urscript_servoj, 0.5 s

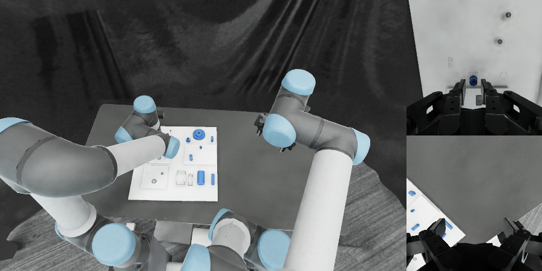R joints -204 -117 116 -90 -89 17, 332 -250 311, 1 1 -100, -66 -75 -1, 85. L joints -203 -81 128 -136 -90 -24, 449 206 59, -1 1 -100, 2 -100 -1, 24. Camera -114 -31 1032, 54 2 -84, 4 -100 0
servoj([-3.5662, -2.0374, 2.0282, -1.5672, -1.5596, 0.3003]) # right
rq_move(0) # right
servoj([-3.5427, -1.4121, 2.2333, -2.3808, -1.5715, -0.4190]) # left
rq_move(184) # left

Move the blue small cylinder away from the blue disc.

servoj([-3.6914, -1.3133, 2.0668, -2.3264, -1.5738, -0.5690]) # left
rq_move(154) # left
